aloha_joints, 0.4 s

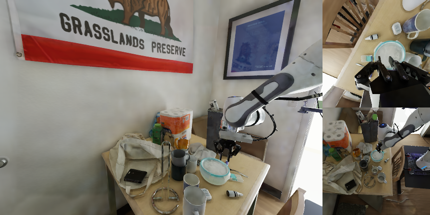R joints -6 10 -3 -131 7 140 39, 517 -71 152, -1 8 -100, 82 57 3, 35. Camera 262 582 563, 77 -60 -20, -61 -79 2
[-0.110, 0.176, -0.051, -2.294, 0.126, 2.446, 0.688, 0.40]

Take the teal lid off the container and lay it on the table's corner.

[-0.130, 0.179, -0.078, -2.331, 0.043, 2.514, 0.600, 0.40]
